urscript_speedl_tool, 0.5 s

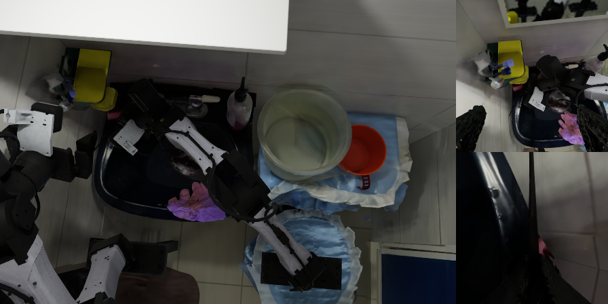R -299 994 300, -77 63 11, -52 -72 45, 12. L -290 647 174, 17 65 74, 97 0 -22, 94. Camera 1139, 0 98 21, 100 0 0

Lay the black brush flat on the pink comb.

speedl(in_tool([-0.017, -0.010, 0.016, 0.01, 0.00, 0.00]), a=5) # right
rq_move(255) # right
speedl(in_tool([0.000, 0.000, 0.000, 0.00, 0.00, 0.00]), a=5) # left
rq_move(0) # left
